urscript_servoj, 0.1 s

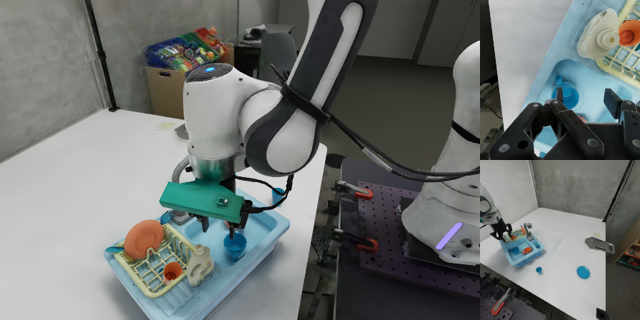R joints 13 19 7 -138 -8 156 117, 461 177 177, 0 -1 -100, 100 3 0, 58. Camera 289 549 640, 26 -78 -57, -95 -32 0
servoj([0.2344, 0.3388, 0.1211, -2.4141, -0.1338, 2.7280, 2.0376])
rq_move(86)

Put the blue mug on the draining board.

servoj([0.1629, 0.3843, 0.1099, -2.4570, -0.1510, 2.8173, 1.8988])
rq_move(62)
